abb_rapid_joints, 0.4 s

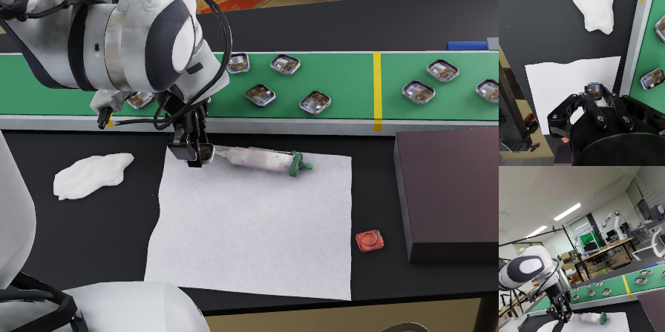R joints 15 16 -13 -141 10 156 86, 473 7 66, -2 0 -100, 100 -6 -2, 39. Camera -123 -204 748, 63 14 -76, 9 -99 -11
MoveAbsJ [15.2,15.7,-12.8,-141.5,9.9,155.7,86.5], vmax, fine, tool0;
g_MoveTo 39.0;

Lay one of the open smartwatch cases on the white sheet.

MoveAbsJ [14.3,18.7,-9.7,-142.8,12.2,161.3,84.7], vmax, fine, tool0;
g_MoveTo 0.2;
